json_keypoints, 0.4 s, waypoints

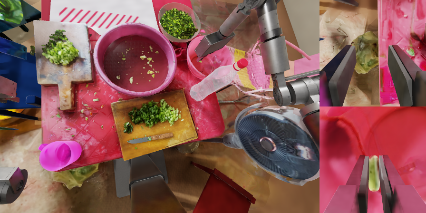R 592 -348 81, -3 5 -100, 35 -94 -5, 8. L 454 407 124, 0 -2 -100, -4 -100 2, 25. Camera 269 37 607, 19 -24 -95, -18 -96 20
{"right": {"points": [595.4, -353.1, 201.3, 587.5, -334.6, 82.2, 597.2, -360.5, 80.8]}, "left": {"points": [453.2, 408.7, 244.1, 452.7, 384.0, 124.5, 454.3, 429.1, 123.7]}}

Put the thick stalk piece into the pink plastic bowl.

{"right": {"points": [602.2, -382.7, 149.0, 590.0, -367.0, 30.0, 596.5, -390.2, 28.7]}, "left": {"points": [453.3, 408.5, 243.4, 452.3, 383.7, 123.9, 454.1, 428.7, 123.0]}}
